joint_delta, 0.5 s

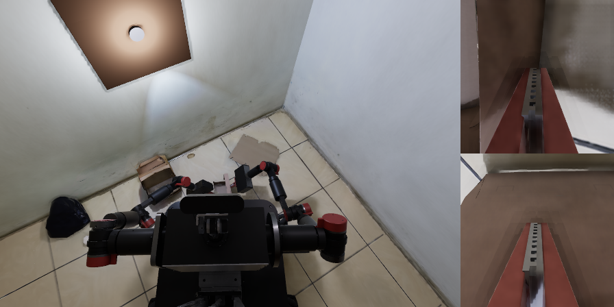R joints 130 -95 -101 -38 39 77 87, 395 -58 108, -6 57 -82, -99 -11 0, 0. L joints -107 -93 138 -51 -52 45 151, 376 66 22, -1 -62 -79, -20 77 -60, 0. Camera -129 -40 1490, 48 -1 -88, -2 -100 0

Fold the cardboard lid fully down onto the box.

R504490495471489524532500 L495503506505492499501500
